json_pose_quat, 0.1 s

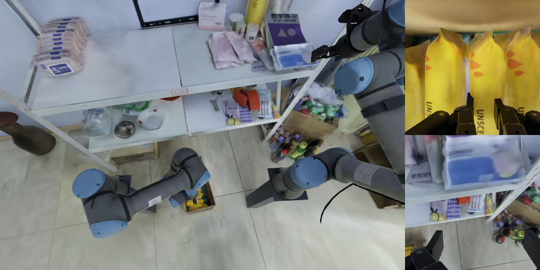R 378 -493 1180, 49 -1 -87, -1 -100 1, 87. L 54 62 132, 0 0 -100, 97 23 0, 22. Camera -180 -3 1691, 45 -2 -89, -5 -100 0
{"right": {"position": [0.378, -0.493, 1.180], "rotation": [0.005, 0.967, -0.001, 0.254], "gripper": 0.087}, "left": {"position": [0.054, 0.062, 0.132], "rotation": [0.001, 0.620, 0.784, 0.001], "gripper": 0.022}}

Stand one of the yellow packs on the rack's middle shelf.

{"left": {"position": [0.054, 0.061, 0.146], "rotation": [0.002, 0.620, 0.784, 0.000], "gripper": 0.000}}
